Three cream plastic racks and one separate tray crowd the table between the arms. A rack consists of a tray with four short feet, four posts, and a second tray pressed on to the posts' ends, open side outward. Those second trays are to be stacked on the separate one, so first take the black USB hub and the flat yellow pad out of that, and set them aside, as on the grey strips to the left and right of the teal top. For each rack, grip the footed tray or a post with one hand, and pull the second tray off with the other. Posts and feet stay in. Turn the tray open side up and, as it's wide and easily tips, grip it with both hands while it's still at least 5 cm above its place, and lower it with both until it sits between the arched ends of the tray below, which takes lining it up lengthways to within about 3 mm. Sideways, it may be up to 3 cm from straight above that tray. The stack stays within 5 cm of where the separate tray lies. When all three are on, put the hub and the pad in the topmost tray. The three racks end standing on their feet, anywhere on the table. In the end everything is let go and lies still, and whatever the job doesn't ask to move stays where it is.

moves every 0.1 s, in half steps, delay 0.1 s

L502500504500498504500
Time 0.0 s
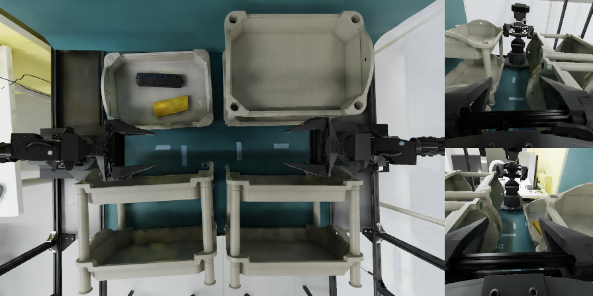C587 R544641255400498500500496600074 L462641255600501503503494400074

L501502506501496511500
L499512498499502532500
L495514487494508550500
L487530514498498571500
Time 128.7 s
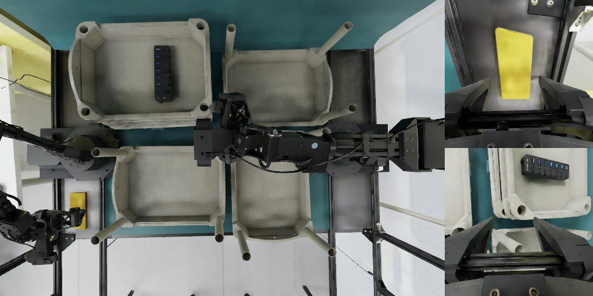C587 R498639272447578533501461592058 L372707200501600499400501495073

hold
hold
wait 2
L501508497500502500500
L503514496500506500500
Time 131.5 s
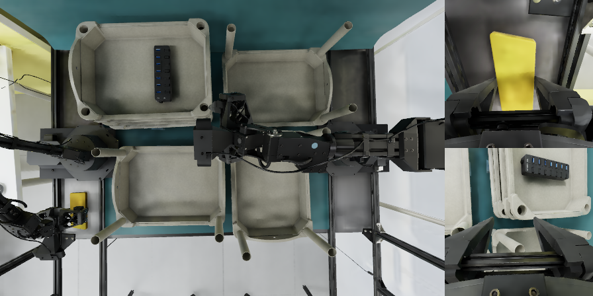C587 R498639272447578533501461592058 L372715200501600500400501498057

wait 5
L499492498
L499486498
L499462503502500499490
L501442506504500500490
L517412520511490499490
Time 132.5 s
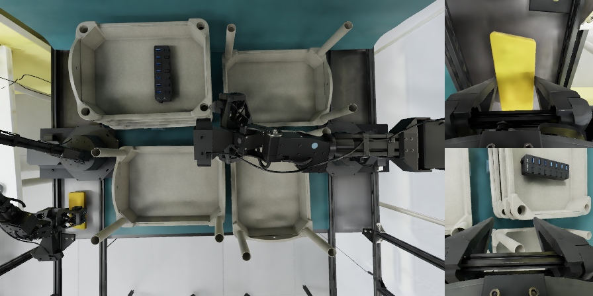C587 R498639272447578533501461592058 L373711201501600502400501498057

L531390534516478501490
L550368535515462503490
L558356533512452505490
L567354538508444507490
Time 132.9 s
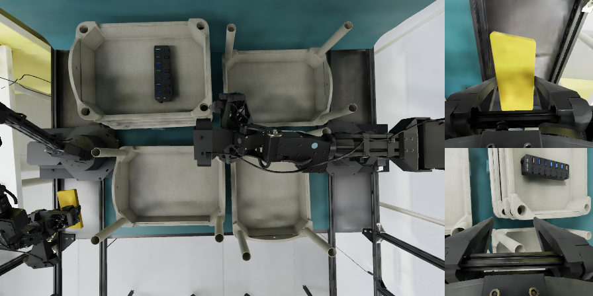C587 R498639272447578533501461592058 L379691207500599511401502484057

L569358543505442506490
L575366554505434504490
L577372562504426503490
L580382571504418498490
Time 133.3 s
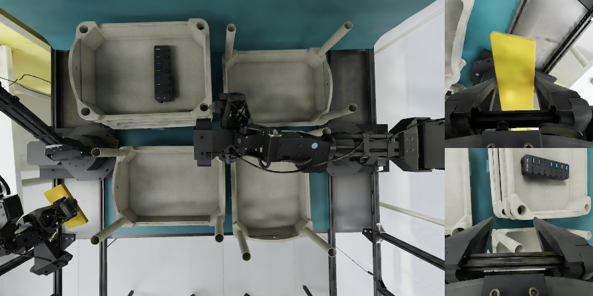C587 R498639272447578533501461592058 L392667215492599513414500449057

L580392576503412494490
L577406579504408491490
L575418580503408487490
L570430583506408486490
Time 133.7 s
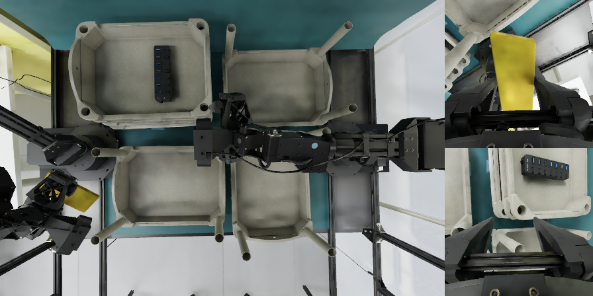C587 R498639272447578533501461592058 L405649229490599510453504412057

L569440586509406486490
L562454589511406490490
L560464595512406492490
L557476601512406494490
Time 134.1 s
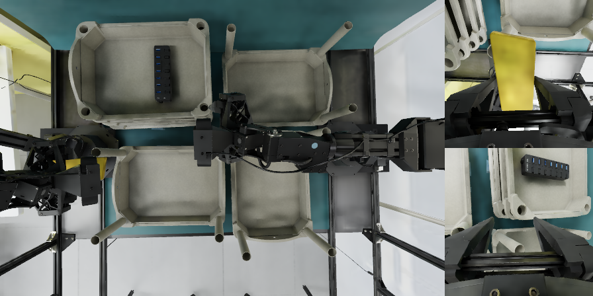C587 R498639272447578533501461592058 L416639244492599509510510401057

L555484607513406495490
L552494617512406496490
L550500627509406495490
L545512643505406493490
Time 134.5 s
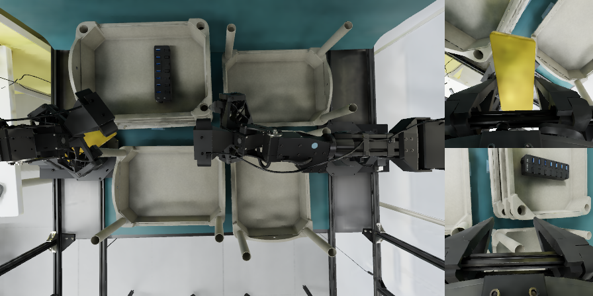C587 R498639272447578533501461592058 L425637263489599510563515424057

L542520651503408489490
L537532659501412484490
L533542661499418480490
L530560653500430478490
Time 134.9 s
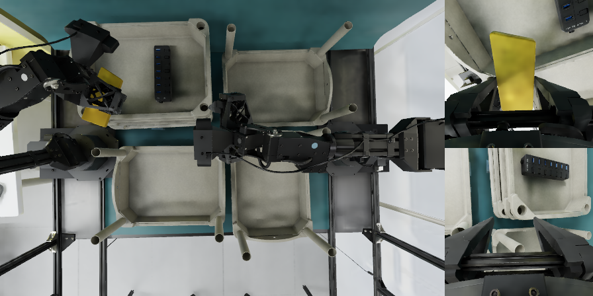C587 R498639272447578533501461592058 L432641289491599506595510470057

L529574643499440476490
L525588593498464483490
L515600546495482491490
L505588506493496499490
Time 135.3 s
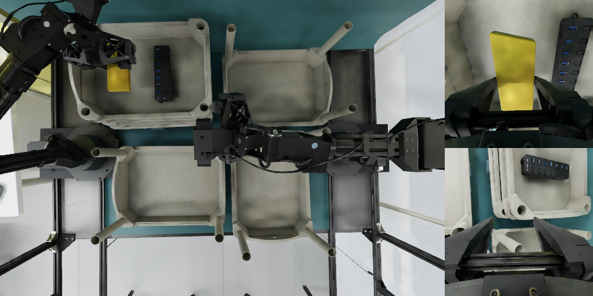C587 R498639272447578533501461592058 L436654311501600503600499502057

L498570492493498504490
L494542492496498505490
L494526492496498505490
L495514496496500502518
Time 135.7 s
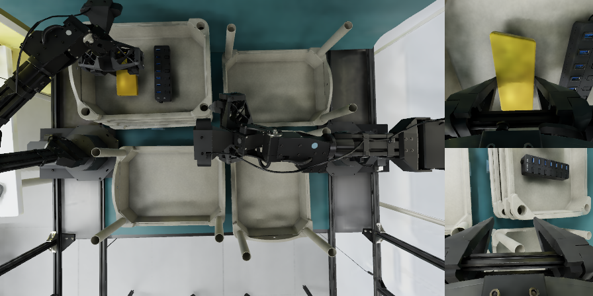C587 R498639272447578533501461592058 L436665310500600500600500503057

L498508496498500501518
L499506498498500501515
L497506499
L497506499
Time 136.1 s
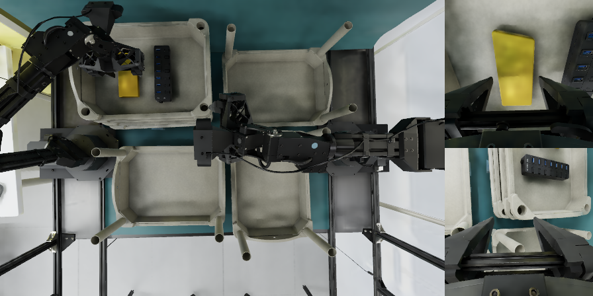C587 R498639272447578533501461592058 L436665310500600499600500503073

L497504499
L497504499
L497504499
hold
hold
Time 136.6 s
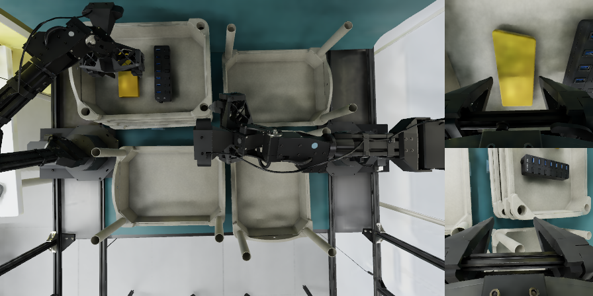C587 R498639272447578533501461592058 L436666310499600499600501503073

hold
L501492502
L500484500
L498456496498500501500
L495428496496500502500
L484398481496500505500
L473378469496500505500
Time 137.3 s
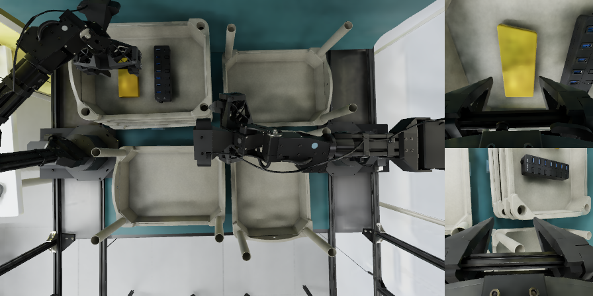C587 R498639272447578533501461592058 L435659309497600495600503503073

L471374466502500499500
L472380467508500494500
L483412480512500492500
L493440490512500492500
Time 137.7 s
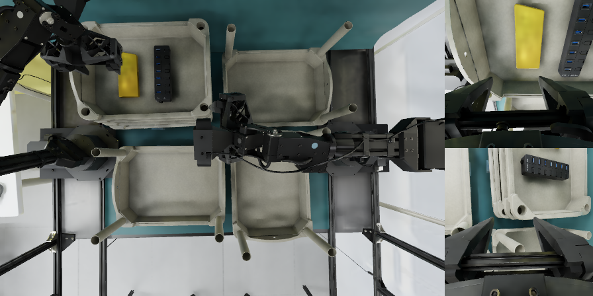C587 R498639272447578533501461592058 L430641303496600495600504503073

L499468498506498495500
L500480500
L500486500
L501488502
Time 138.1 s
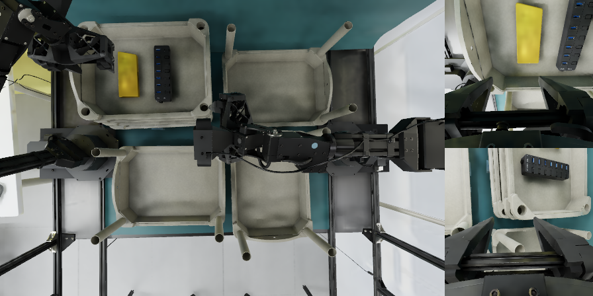C587 R498639272447578533501461592058 L429636302498600497600502503073

L501488502
L501490502
L500492500
L500494500
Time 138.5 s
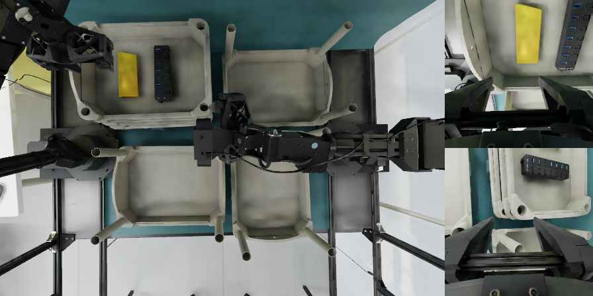C587 R498639272447578533501461592058 L429635303499600498600501503073

L500496500
hold
hold
hold
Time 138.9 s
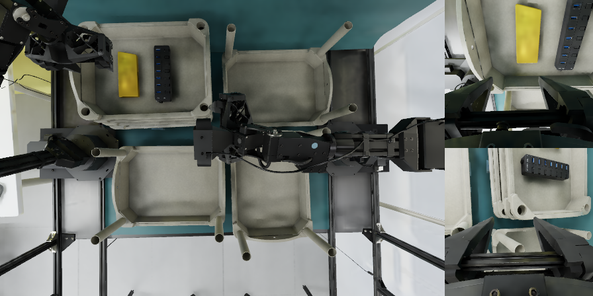C587 R498639272447578533501461592058 L429635303499600498600501503073

hold
hold
hold
hold
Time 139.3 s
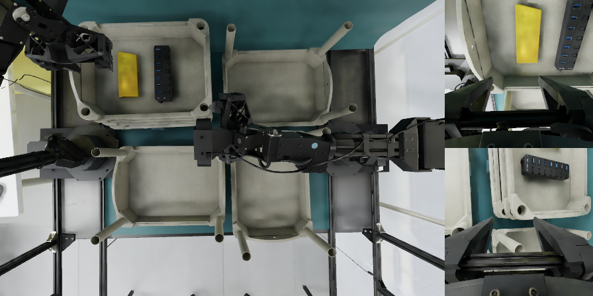C587 R498639272447578533501461592058 L429635303499600498600501503073

hold
hold
hold
hold
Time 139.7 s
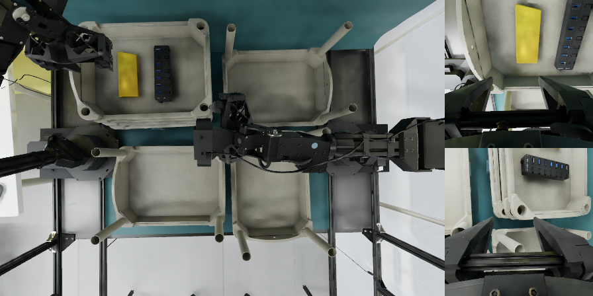C587 R498639272447578533501461592058 L429635303499600498600501503073

hold
hold
hold
hold
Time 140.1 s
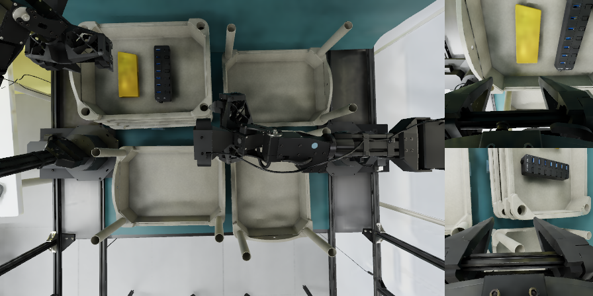C587 R498639272447578533501461592058 L429635303499600498600501503073

done
